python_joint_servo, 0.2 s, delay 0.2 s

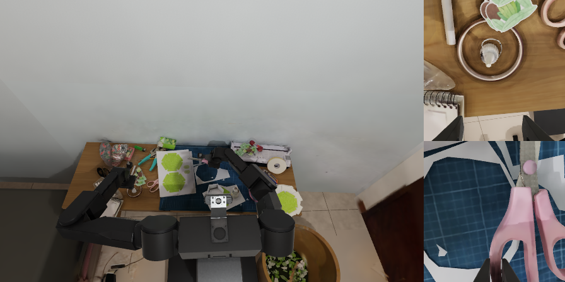R joints -47 7 50 -58 -27 43 68, 517 -4 76, 18 20 -96, 97 -19 14, 9. L joints 41 -70 -64 88 77 6 -68, 363 463 116, 1 0 -100, -17 -99 0, 45. Camera -197 48 1354, 57 -4 -82, -4 -100 2
right.servo_j([-0.818, 0.129, 0.871, -1.021, -0.465, 0.744, 1.189])
right.gripper.move(0.009)
left.servo_j([0.707, -1.229, -1.116, 1.528, 1.349, 0.102, -1.185])
left.gripper.move(0.045)

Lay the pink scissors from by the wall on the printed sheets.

right.servo_j([-0.751, 0.071, 0.878, -1.160, -0.488, 0.689, 1.296])
right.gripper.move(0.000)
left.gripper.move(0.046)
